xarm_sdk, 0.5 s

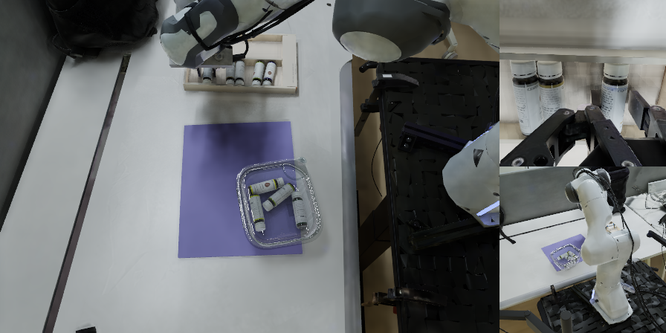R 594 -309 21, 0 -8 -100, 100 4 0, 30. Camera 436 378 842, 3 -46 -89, -100 -7 0
arm.set_servo_cartesian([594.0, -309.0, 20.7, -180.0, 4.6, 92.4])
arm.set_gripper_position(312)

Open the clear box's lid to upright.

arm.set_servo_cartesian([559.9, -261.3, 99.1, -180.4, 1.9, 104.7])
arm.set_gripper_position(319)
